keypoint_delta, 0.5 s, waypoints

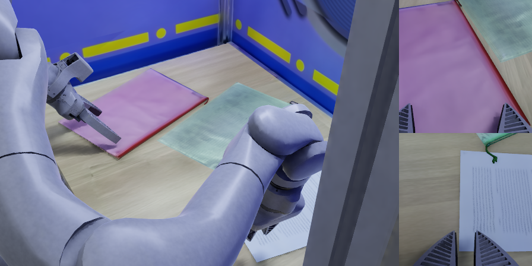R 109 720 630, -6 93 35, 92 -8 38, 25. L -237 755 1012, 52 80 29, 49 0 -87, 118. Camera 788, 0 61 79, 100 0 0

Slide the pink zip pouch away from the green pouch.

R500500500504500501496500498 L496508501500500499501501499
